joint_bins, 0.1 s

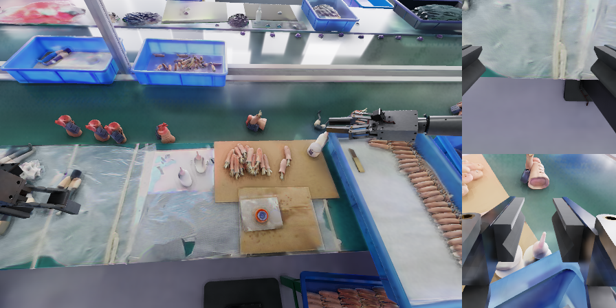R joints -4 55 -52 -50 49 -39 56, 597 -262 105, 44 75 -49, 87 -49 3, 23. L joints 35 48 -66 -113 -79 130 -70, 328 462 151, 3 -2 -100, 3 -100 3, 82. Camera 205 115 563, 53 -6 -85, -5 -100 4

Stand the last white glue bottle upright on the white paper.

128 127 127 128 128 126 127 75 128 128 128 128 128 128 128 253
